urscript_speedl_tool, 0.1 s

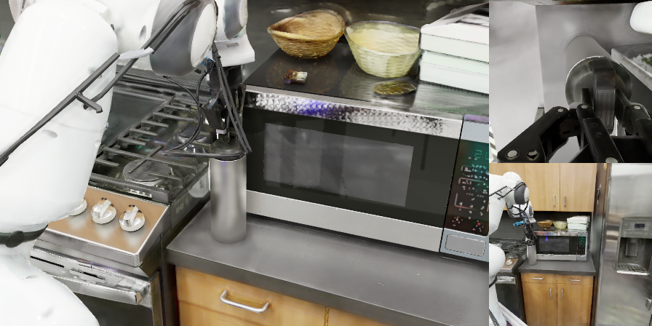R -34 541 1123, 3 100 1, 43 -2 90, 28. Camera 780, 0 47 88, 100 0 0

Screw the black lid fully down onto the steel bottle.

speedl(in_tool([-0.005, -0.013, -0.137, 0.03, 0.01, 0.00]), a=5)
rq_move(151)
